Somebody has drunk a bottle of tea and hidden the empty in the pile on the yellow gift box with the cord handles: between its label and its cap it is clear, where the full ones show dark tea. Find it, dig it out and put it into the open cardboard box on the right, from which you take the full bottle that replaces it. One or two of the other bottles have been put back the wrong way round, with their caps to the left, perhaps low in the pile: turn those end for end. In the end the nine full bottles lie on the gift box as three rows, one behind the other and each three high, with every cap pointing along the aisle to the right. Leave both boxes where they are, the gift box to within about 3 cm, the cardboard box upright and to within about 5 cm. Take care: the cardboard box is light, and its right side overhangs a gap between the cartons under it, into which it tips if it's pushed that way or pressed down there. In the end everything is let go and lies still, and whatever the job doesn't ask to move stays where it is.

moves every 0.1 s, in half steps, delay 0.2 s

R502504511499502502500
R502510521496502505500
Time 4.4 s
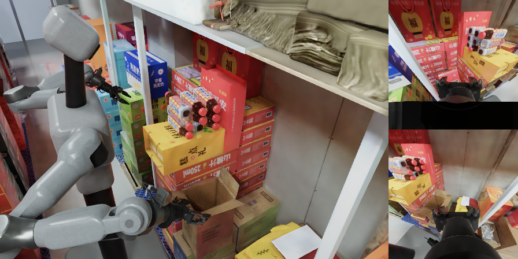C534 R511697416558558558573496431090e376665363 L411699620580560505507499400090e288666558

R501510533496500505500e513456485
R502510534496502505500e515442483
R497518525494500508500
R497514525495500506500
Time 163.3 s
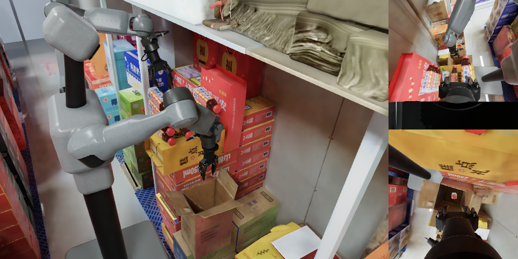C534 R521742503500600501574500568062e494609436 L473647554535589472415518451066e360568571

L519500519
L515508516
L518514516503500500500
L520518517504498501500
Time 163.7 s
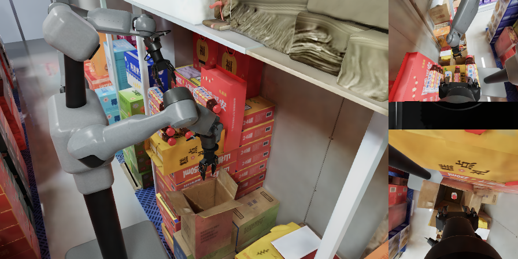C534 R521742503500600501574500568062e494609436 L476648557537588470415519450066e362569574

L521518515505498504500
L520518517
L520518517504498501500
L518518516504498501500
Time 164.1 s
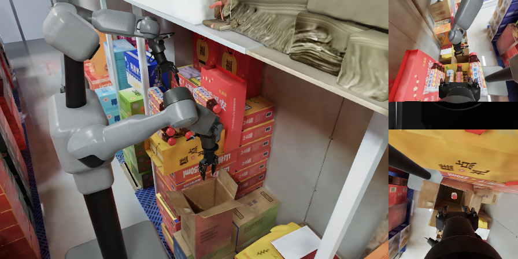C534 R521742503500600501574500568062e494609436 L480651560536589473415519450066e366569574

L515514511
L515516511505500504500
L516520512508498506500
L516524512508498506500
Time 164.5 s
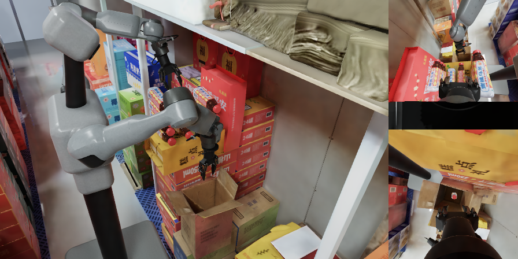C534 R521742503500600501574500568062e494609436 L483655563535590475415519450066e372569574

L516524512506498505500e530506507
L516524512506498505500e530508510
L519522509505498504500
L519522509506498505500
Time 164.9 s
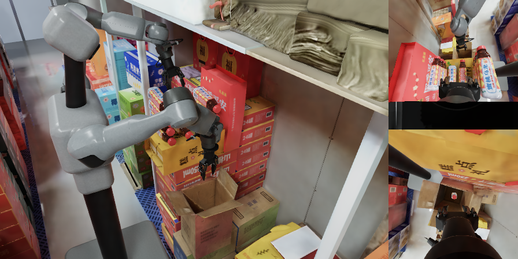C534 R521742503500600501574500568062e494609436 L486660565531593481415518450066e378569573

L514518508506500505500
L513518509506500505500
L516520512506498505500e527510510
L516524512506498505500e531512512
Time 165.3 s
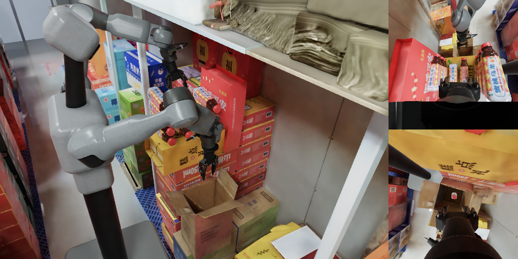C534 R521742503500600501574500568062e494609436 L489664566528595485415518450066e384569573

L517522507505498504500
L517522510506498505500
L517522510506498505500
L517522510506498505500
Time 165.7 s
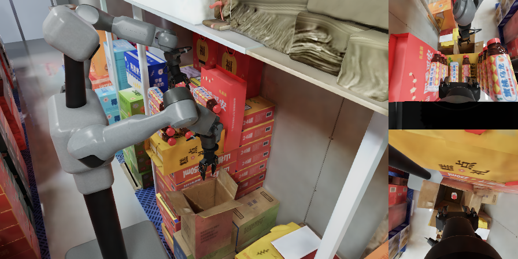C534 R521742503500600501574500568062e494609436 L491668568526596489415517450066e389571573

L515518511506498505500e527512507
L513520509505498504500e525514510
L514522505503500502500
L514526508505500504500
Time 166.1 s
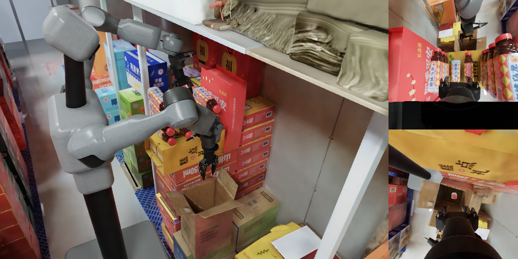C534 R521742503500600501574500568062e494609436 L494673570522597495415516450066e395572572

L513526509506498505500
L513524509506498505500
L513520509e521514508
L510520510503498502500e518514513
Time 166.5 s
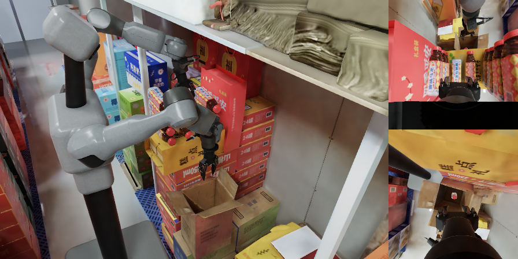C534 R521742503500600501574500568062e494609436 L497678571519598497415515450066e401574572

L510518507503498502500
L509514504
L508512503
L505514504
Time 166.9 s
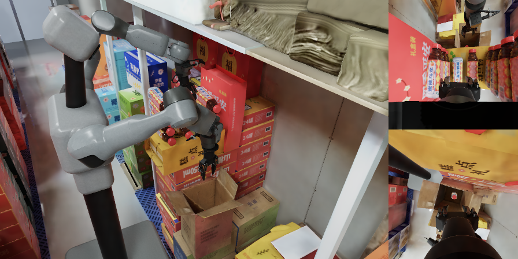C534 R521742503500600501574500568062e494609436 L499683573517599500415515450066e405576573

L502514501
L500512500
L500512500
L500512500
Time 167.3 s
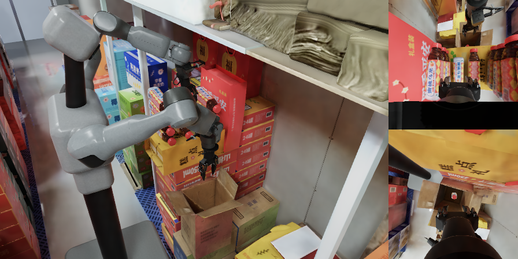C534 R521742503500600501574500568062e494609436 L500685573517599501415515450066e407577573

L498512499
L498512499
L498512499
L497510500
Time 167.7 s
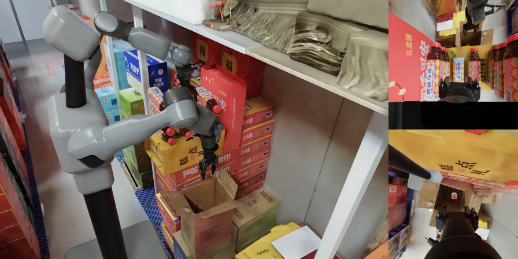C534 R521742503500600501574500568062e494609436 L500687573517599501415515450066e407578574

L497510500
L500510500
L498512499
L498512499
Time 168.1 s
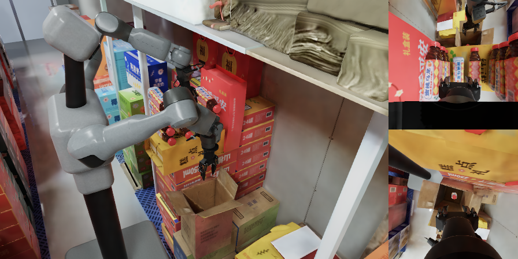C534 R521742503500600501574500568062e494609436 L500688573517599501415515450066e408578574

L498512499
L497508500
L497504500
hold
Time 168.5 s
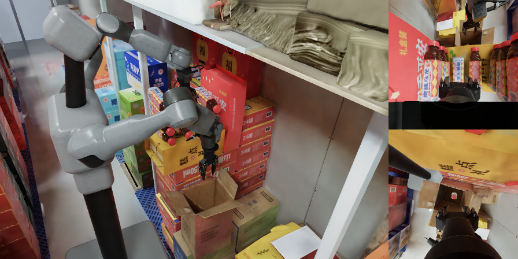C534 R521742503500600501574500568062e494609436 L500690573517599501415515450066e409579574

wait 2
L499514502
L500526503502500501500
L499532502
L500530500
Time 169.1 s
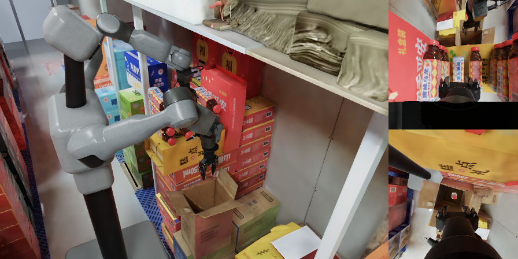C534 R521742503500600501574500568062e494609436 L500692574517599501415515450066e409580575

L498520499
L498520499503498502500
L502526501506498505500
L500532500508500506500
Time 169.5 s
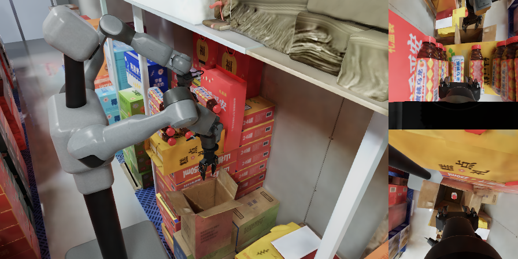C534 R521742503500600501574500568062e494609436 L500697574516599502415515450066e411581576

L503518502e513512502
L503512502e508510506
L504512501502500501500
L503508500503500502472
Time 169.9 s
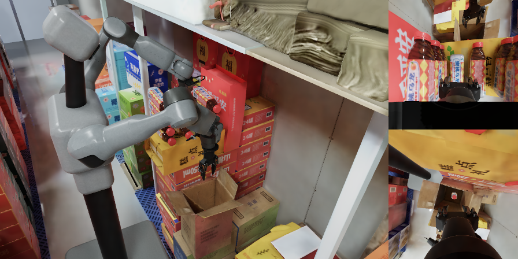C534 R521742503500600501574500568062e494609436 L500702574513599506415515450066e415583574

L503502500502500501472
L501500498500500500481
L501500498500500500481
L501500498500500500481
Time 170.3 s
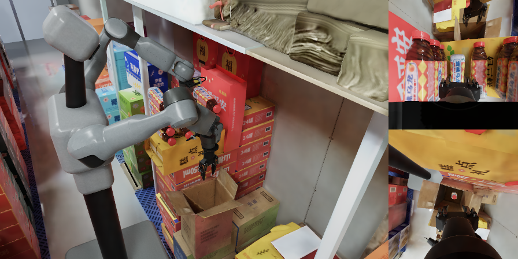C534 R521742503500600501574500568062e494609436 L500703574513599508415515450057e416583574

hold
L500470500
L500440500
L508400503
L514376505
L512370504503502482490e430462501
L510370503504502471490e407462516
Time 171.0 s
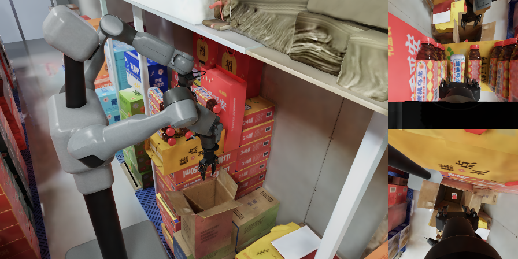C534 R521742503500600501574500568062e494609436 L498692573510599507415512450057e411579572

L500378497500504466490
L499384492501508461490
L497400490503516462490
L499414484506522465490
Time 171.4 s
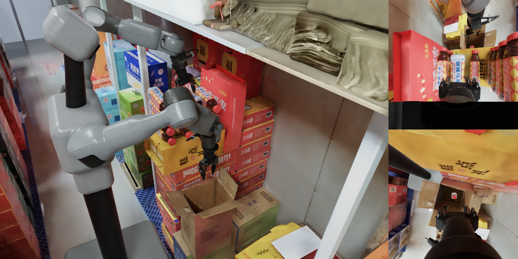C534 R521742503500600501574500568062e494609436 L499667574530595507418529451057e394573574

L501430486506524468490e415492505
L501436486506526468490e422498508
L500440490507526470490
L501440488507526470490
